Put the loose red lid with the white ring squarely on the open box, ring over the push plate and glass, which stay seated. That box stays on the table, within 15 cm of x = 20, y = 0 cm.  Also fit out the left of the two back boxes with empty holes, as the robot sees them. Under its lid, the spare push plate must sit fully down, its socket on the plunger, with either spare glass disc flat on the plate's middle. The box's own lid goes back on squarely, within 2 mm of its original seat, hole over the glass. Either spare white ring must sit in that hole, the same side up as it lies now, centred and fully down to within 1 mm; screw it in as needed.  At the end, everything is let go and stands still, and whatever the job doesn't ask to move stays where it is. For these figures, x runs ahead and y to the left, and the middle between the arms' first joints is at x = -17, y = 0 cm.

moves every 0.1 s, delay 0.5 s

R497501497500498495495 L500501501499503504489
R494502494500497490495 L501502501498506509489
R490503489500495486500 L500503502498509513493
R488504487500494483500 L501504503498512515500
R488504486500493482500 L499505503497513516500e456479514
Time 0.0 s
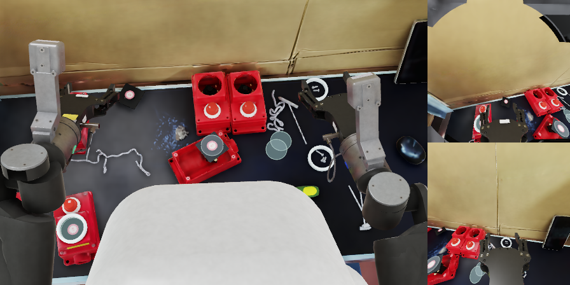C567 R544712373478529593597500523070e569700232 L440710367510557582599496491071e424702239

R487504486500492482500 L499504503497512517500
R487504486500492482500 L499504504497513517500
R486504486500492482500 L501504503497513516500
R487504486500491483500 L498503504498513516500
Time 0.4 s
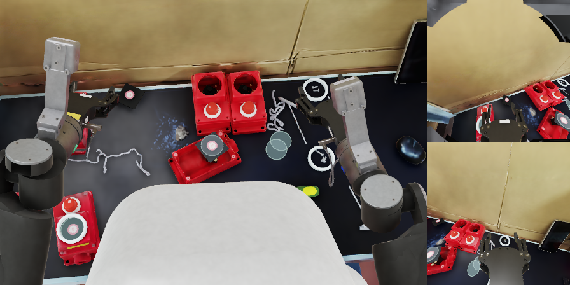C567 R541713370479533592595484528066e573699231 L441711367511560579598509480061e416699241

R487503487500491483500 L499504503497514515500e468469519
R487502488500491482500 L498503504497513515500e470467521
R485501488500490483500 L498502504498513515500
R486501488500490483500 L499502504498514515500
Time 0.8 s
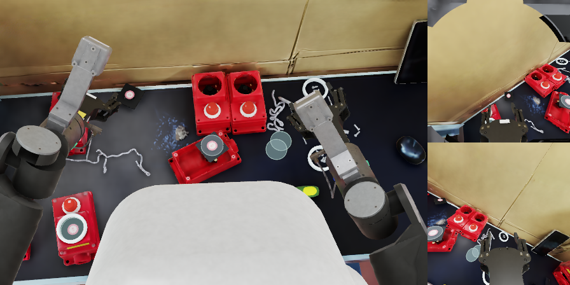C567 R537715365480540589584460537066e582696232 L442713368511565575588529462060e401690248

R487502488500490483500 L498503504498514515500
R486502488500489484500 L498503505498514515500
R486501488500489484500 L498503504498515514500
R487501488500489484500 L499502505498515513500
